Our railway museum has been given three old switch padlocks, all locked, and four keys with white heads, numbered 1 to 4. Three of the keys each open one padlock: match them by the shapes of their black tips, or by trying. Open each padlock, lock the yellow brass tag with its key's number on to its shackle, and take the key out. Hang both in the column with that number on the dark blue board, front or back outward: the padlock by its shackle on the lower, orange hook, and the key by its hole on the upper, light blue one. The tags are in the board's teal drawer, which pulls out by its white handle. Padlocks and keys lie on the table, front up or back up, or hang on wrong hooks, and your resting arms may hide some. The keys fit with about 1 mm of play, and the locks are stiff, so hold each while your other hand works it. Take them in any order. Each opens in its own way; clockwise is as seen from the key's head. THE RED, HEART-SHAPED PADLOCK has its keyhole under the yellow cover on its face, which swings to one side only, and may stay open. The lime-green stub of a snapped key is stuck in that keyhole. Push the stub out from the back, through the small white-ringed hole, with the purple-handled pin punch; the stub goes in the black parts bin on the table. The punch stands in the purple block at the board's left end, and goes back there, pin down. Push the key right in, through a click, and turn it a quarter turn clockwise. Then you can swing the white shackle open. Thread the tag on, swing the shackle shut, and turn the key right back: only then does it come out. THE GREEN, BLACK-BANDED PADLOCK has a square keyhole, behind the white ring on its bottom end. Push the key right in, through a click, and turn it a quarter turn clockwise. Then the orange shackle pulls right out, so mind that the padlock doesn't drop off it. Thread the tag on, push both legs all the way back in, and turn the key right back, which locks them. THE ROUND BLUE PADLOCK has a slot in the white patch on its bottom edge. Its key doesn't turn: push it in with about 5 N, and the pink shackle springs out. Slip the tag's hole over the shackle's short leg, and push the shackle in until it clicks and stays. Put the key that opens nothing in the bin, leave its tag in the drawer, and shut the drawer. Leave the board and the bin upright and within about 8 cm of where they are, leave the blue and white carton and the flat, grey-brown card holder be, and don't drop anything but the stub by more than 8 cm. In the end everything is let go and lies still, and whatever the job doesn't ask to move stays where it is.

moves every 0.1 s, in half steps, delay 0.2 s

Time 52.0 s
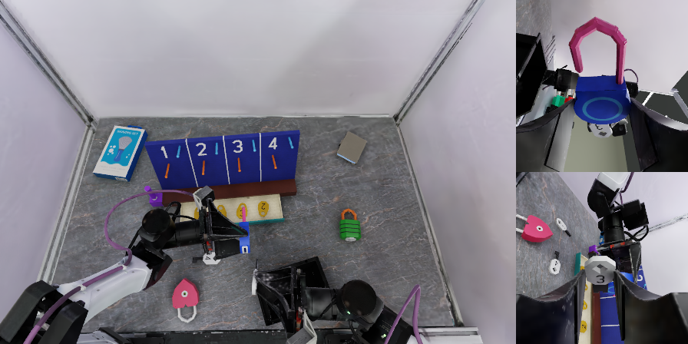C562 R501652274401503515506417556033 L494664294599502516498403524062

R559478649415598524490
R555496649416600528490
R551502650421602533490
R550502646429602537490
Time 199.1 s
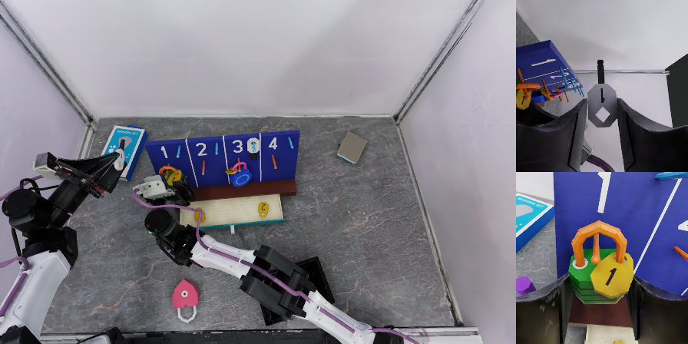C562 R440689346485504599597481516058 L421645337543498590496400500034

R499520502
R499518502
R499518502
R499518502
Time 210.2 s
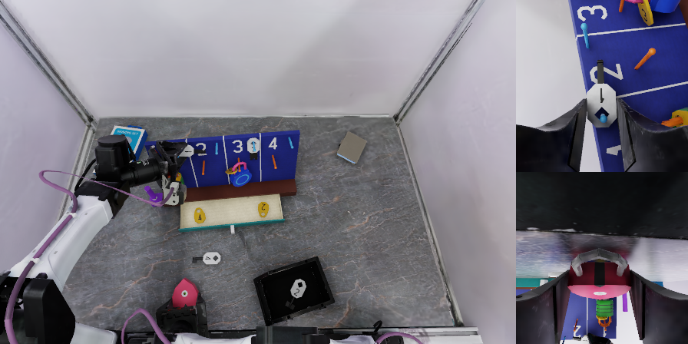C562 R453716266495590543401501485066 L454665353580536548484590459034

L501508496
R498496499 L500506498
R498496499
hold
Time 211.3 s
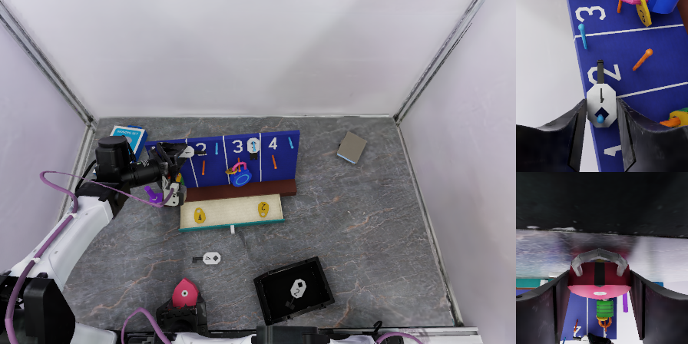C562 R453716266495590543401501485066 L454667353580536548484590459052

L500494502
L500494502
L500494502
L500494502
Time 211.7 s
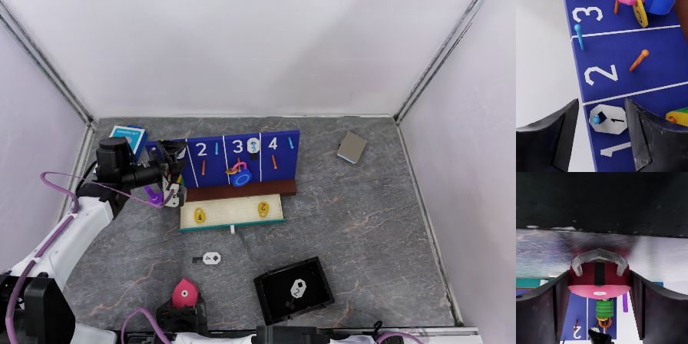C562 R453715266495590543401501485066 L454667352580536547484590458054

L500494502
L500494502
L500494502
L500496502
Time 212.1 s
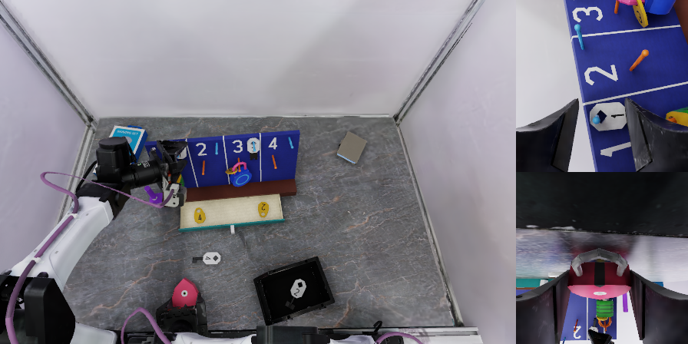C562 R453715266495590543401501485066 L454667352580536547484590458054

L500496502
L500496502
L500496500
hold
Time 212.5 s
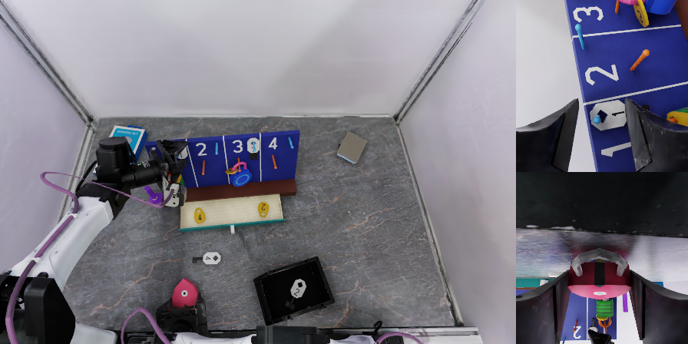C562 R453715266495590543401501485066 L454666352580536548484590459054

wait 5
R500478502 L493488485
R500456502 L485482471
R519438510 L477474454
R537424518 L474470440
R560418529 L482484449
R579420539 L492502465494504501500
R556456522490498502490 L506514472479502488460
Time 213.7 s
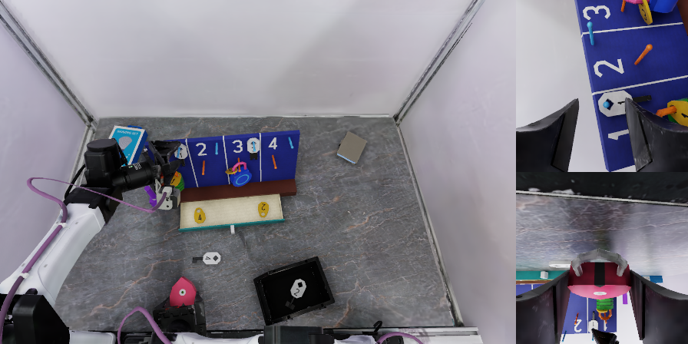C562 R454706267492590543401498486066 L450660348580534550486591462054

R524490498479496507490 L514516472463500474460
R502492473461496525490 L523506456438494453460
R494480456442498544490 L534490445424492436484
R508432463429504566490 L544480424409492427491
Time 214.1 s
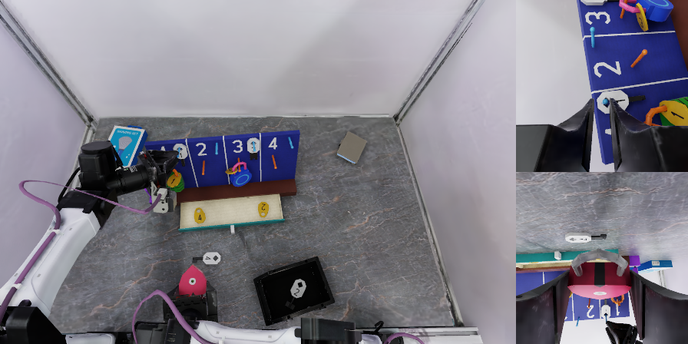C562 R461697270489591539401493488066 L451661345582533547493587450009

R513384475423510584490 L553472401398496421500
R514360482419514595490 L559464392392498422500
R514360482418514597490 L565460391388500425500
R510370481416510597490 L567462388383502429500
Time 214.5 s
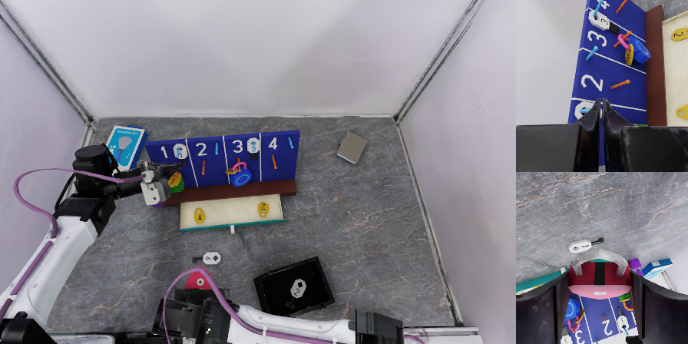C562 R467683270461591514408460503066 L455657336588522542524556421000

R506376482416506597490 L567462388380502433500
R504368491419504603490 L565464389381502437500
R502352500422504608490 L563464391382500441500
R507336503430502613490 L560466396382496441500
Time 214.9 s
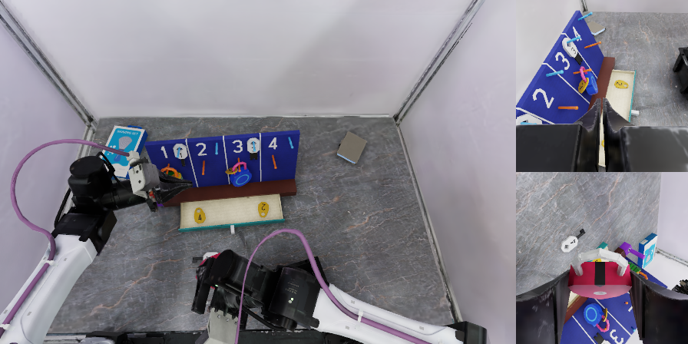C562 R476665274426567496436432535066 L464652320594511533534498406000

R512322506435500618490 L558466404382492441500
R524366507449500600490 L555486409399490454500
R537412508460502583490 L553502412418492466500
R533478503471498552490 L545510420448498479500
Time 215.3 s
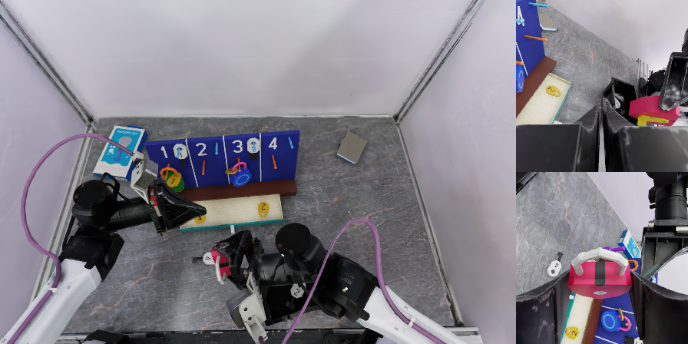C562 R483646281402519498485428568066 L475648300596502527522438425000

R524524497480496527490 L535512430471502488500
R507516488491488516490 L519508465486498493500
R499504486501488512490 L508508490493494497500
R496486484507486513490 L501508506496490499500
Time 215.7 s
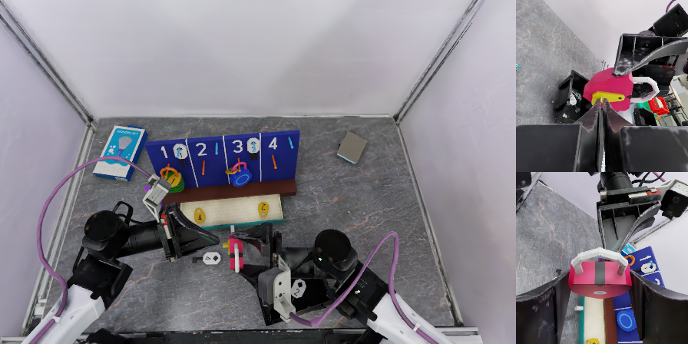C562 R487650283400508502496438578066 L480649288598500522515425436000

R494484485509486512490 L502510510498490500500
R494486485509486512490 L502510508500492500500
R495488487509488510490 L502510508500492500500
R495490489509490510490 L501508506500494500500
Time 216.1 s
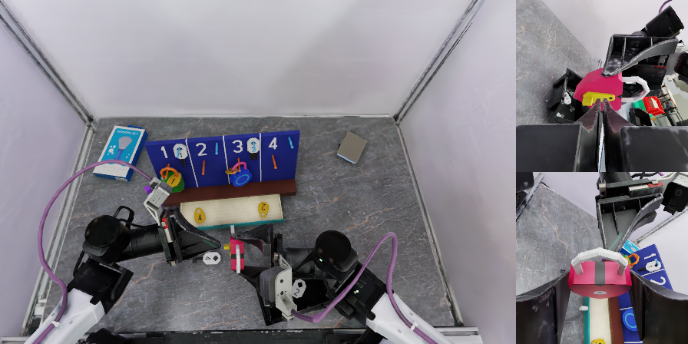C562 R487650282400506500496438579066 L481649289597500524515424437000

R496490493508492508490 L501504504
R497490497506494507490
R498492500505498503490
R499496502
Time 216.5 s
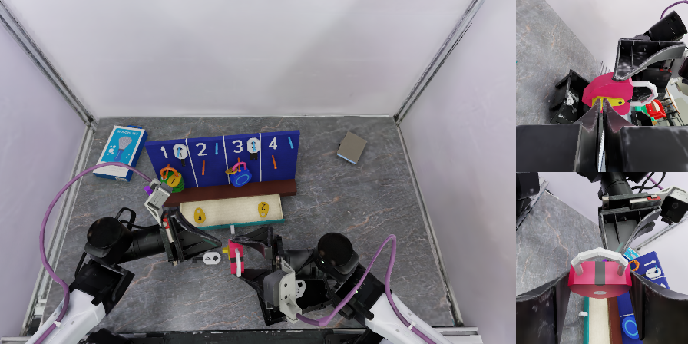C562 R487648281400503496495436576066 L481650289596500526517424438000

hold
R499502504
hold
hold
hold
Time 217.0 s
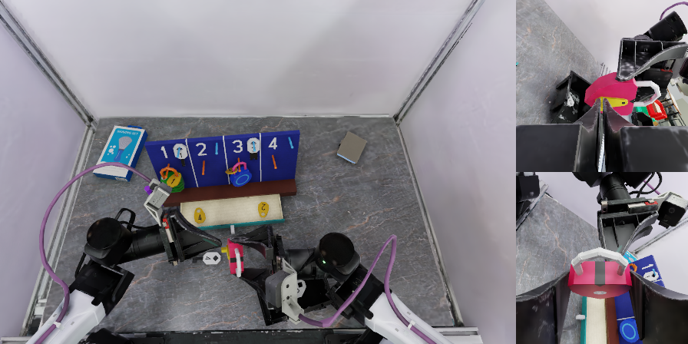C562 R487648281400502496495436576066 L481650289596500527517424438000

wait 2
L509508494
L516516490502500501500
L515524484
L509526484
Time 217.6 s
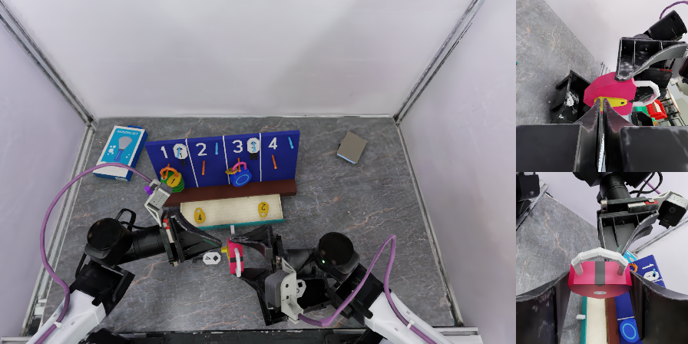C562 R487649281400503496495435576066 L482651288597500525516423438000

R500496500 L501522479504496499500
R498492500 L500518473506496499500
R498492500 L503510469
R498490500 L504504466
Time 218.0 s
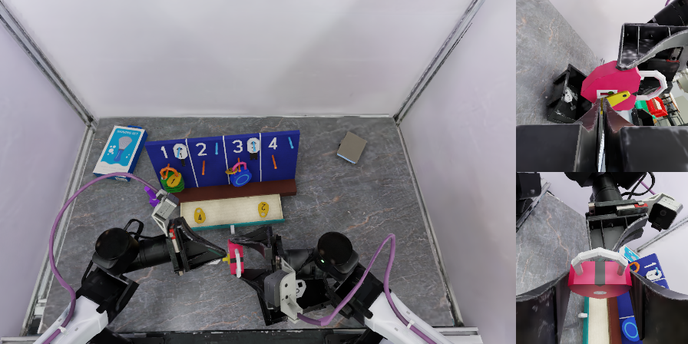C562 R487649281400504496494436577066 L483655284597500525516423438000

R499492502 L507492468
R500492502 L506490472
R500494502 L502498483497496503500
R500496500 L501508494493496506500
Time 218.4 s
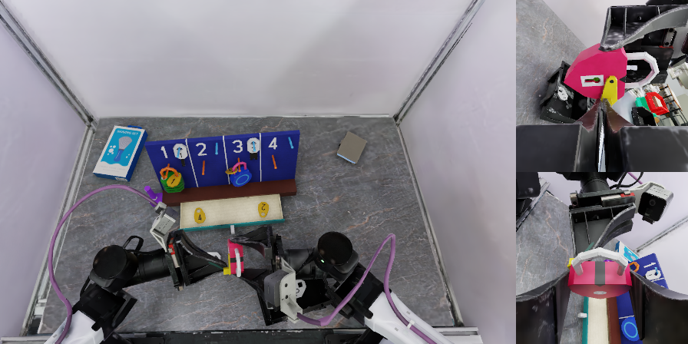C562 R487649281400503496495436577066 L484653277597497525515426434000

L501510496495500505500
L494512501
L489510507
L487510507
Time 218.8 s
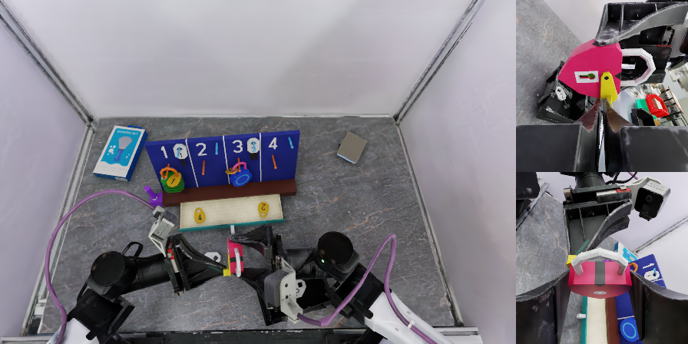C562 R487648281400503496495436576066 L484654277596499527517425436000

L482508502
L482508500
L479506497
L481508496
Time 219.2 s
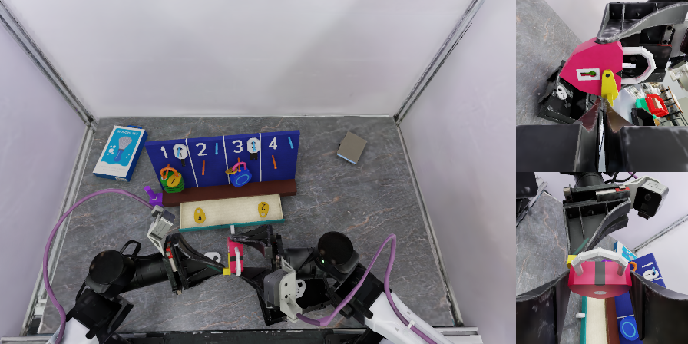C562 R487648281400503497496436576066 L482654277596498527517425436000

L485512497
L491514498495502505500
L494514499495502505500
L496512499
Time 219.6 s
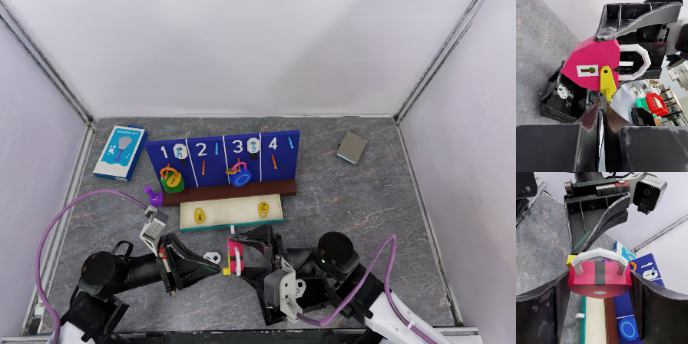C562 R487648281400503497496435576066 L480653277596498527516425435000

L496510501
L496510501
L497508503
L499506502
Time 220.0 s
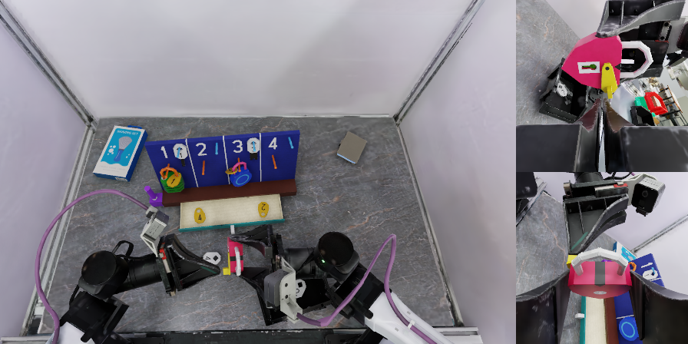C562 R487648281400503497496435576066 L480654276596499526517425437000

hold
hold
hold
hold
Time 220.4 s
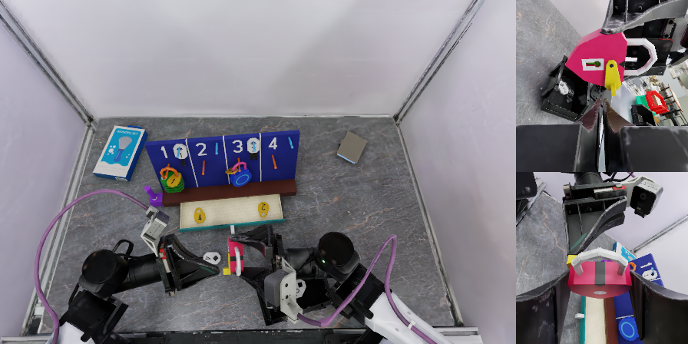C562 R487648281400503497496435576066 L480655276597500526517425437000

hold
hold
L500496500
L500496500
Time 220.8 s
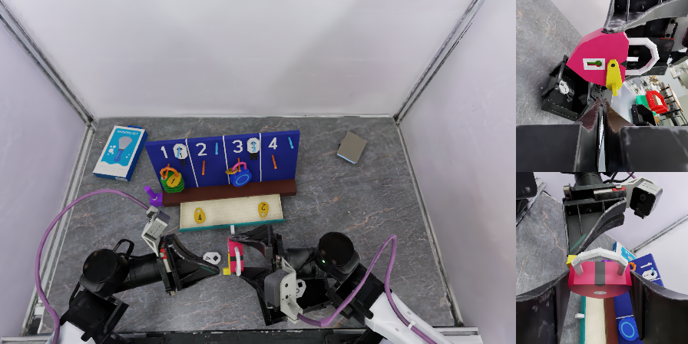C562 R487648281400503497496435576066 L480655277597501526518424437000

L493516504501496506540
L487536507504494516540
L461548519521486522532
L439552528539482528500
L403546561559468532500
L385544582568462536500
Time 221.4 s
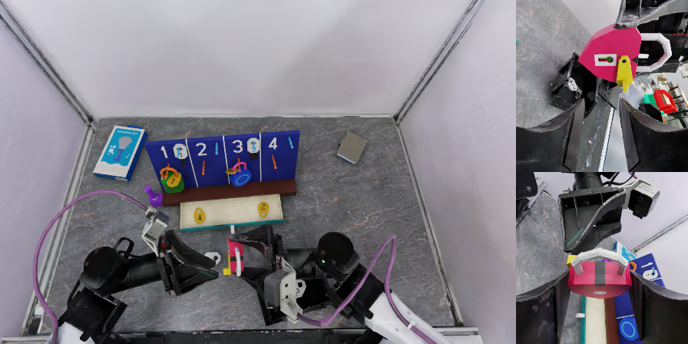C562 R487648281400503497496435576066 L473660281593506535530434431040

L372546603569460542500
L369548610568462546500
L372544614567470548500
L375546617565474549500
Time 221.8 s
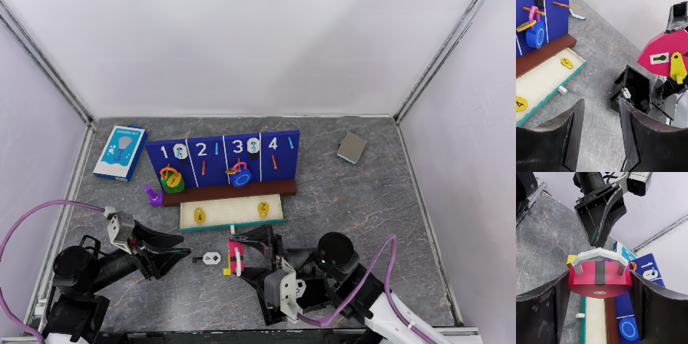C562 R487648281400503497496435576066 L454664296581507558556462427040

L383542615564486547500
L388534612566494546500
L401540605554504537500
L409538603548510528500
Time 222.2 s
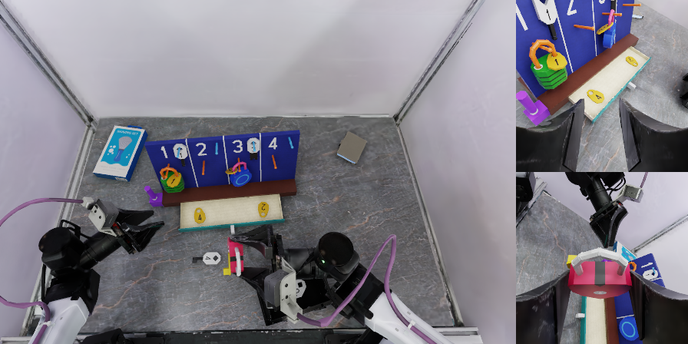C562 R487648281400503497496435576066 L434678315569512571572487432040

L424544589528510516500
L437554574512506506500
L467528543507504503500
L487502522509506502500
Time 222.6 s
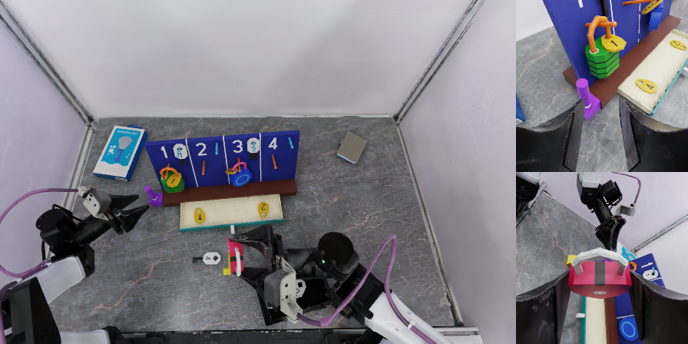C562 R487648281400503497496435576066 L418691331568511572573497432040

L501486504509506502500
L502482501509506502500
L502486501507504503500
L500486502506504501500
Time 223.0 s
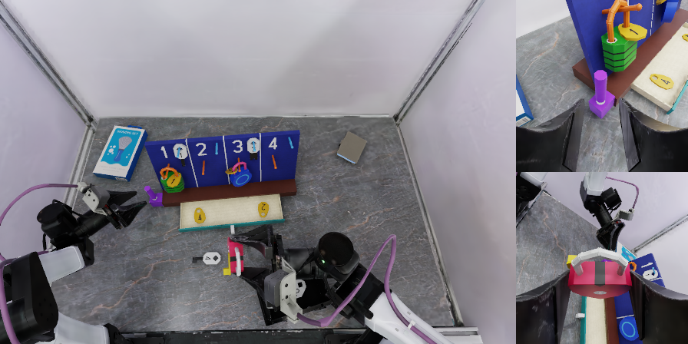C562 R487648281400503497496435576066 L417692332569511572572498431040

L500488502
L500490502
L500496500
hold
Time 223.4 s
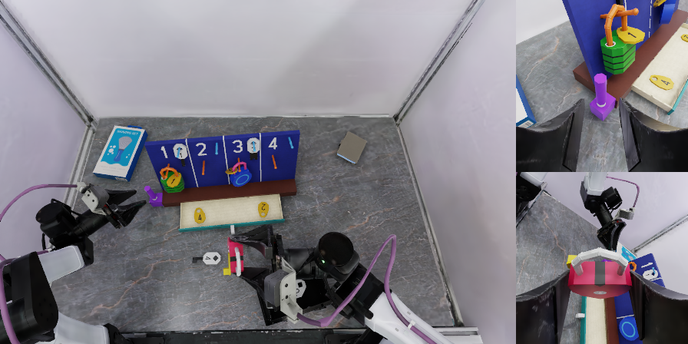C562 R487648281400503497496435576066 L417691333570509571571501429040

hold
hold
L511510512
L517516521500498498500
L520520524
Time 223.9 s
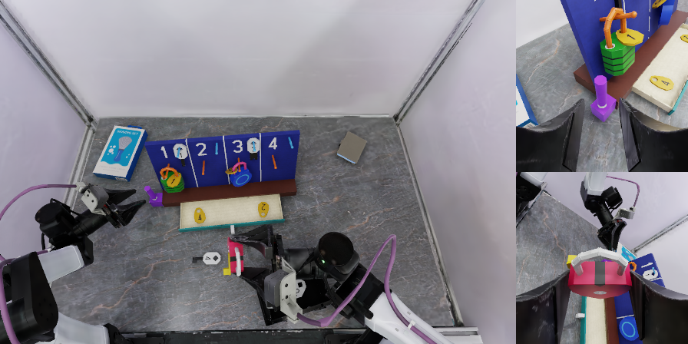C562 R487648281400503497496435576066 L417690333570508571571502429040

L520522526
L520516526
L516512527
L511512522500494500500
